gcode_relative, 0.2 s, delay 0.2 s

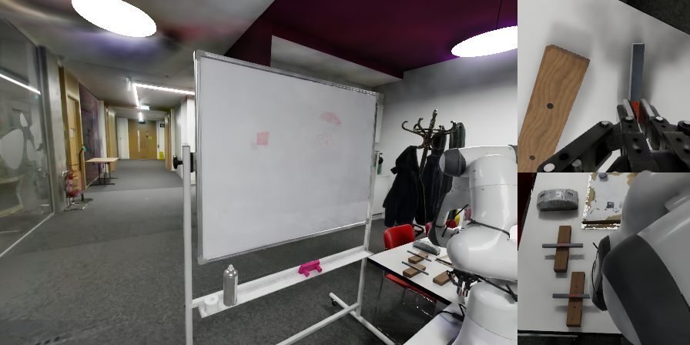R 418 166 18, 0 0 -100, -36 93 0, 11. Camera -859 -121 665, 49 86 -13, 87 -49 4

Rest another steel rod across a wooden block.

G91 G1 X10.2 Y-14.6 Z13.4 A0.2 B0.1 C13.3 S0.0
